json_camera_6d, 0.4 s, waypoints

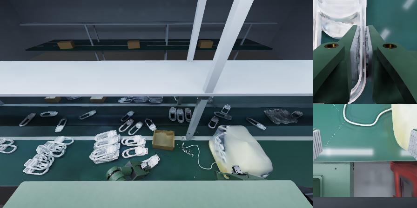R 373 383 591, 1 38 93, 100 0 -1, 85. L -49 449 740, 41 43 81, 60 54 -59, 6. Base. Camera 888, -1 -73 -68
{"right": {"position": [0.373, 0.383, 0.591], "rotation": [0.001, -0.927, 0.376, 1.000, -0.002, -0.008], "gripper": 0.085}, "left": {"position": [-0.049, 0.449, 0.740], "rotation": [0.690, -0.723, 0.032, 0.596, 0.542, -0.592], "gripper": 0.006}, "base": [0.000, 0.000, 0.000]}

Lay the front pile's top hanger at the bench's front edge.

{"right": {"position": [0.374, 0.383, 0.591], "rotation": [0.002, -0.927, 0.375, 1.000, -0.002, -0.009], "gripper": 0.085}, "left": {"position": [-0.145, 0.449, 0.693], "rotation": [0.853, -0.466, -0.234, 0.167, 0.670, -0.723], "gripper": 0.000}, "base": [0.000, 0.000, 0.000]}
